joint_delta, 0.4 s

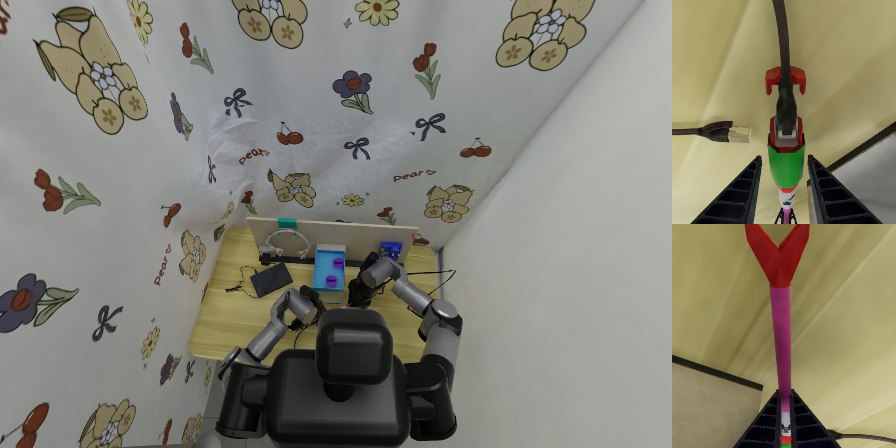R joints -59 -34 57 -72 -77 71 14, 376 -59 34, -8 26 -96, -89 -45 -5, 9. L joints -22 21 -29 -104 34 83 -69, 328 34 25, 13 -31 -94, 89 45 -3, 40. Camera -82 22 1413, 52 -1 -85, 2 -100 2

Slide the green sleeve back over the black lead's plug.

R500500500500500500500491 L490496495512497500499501
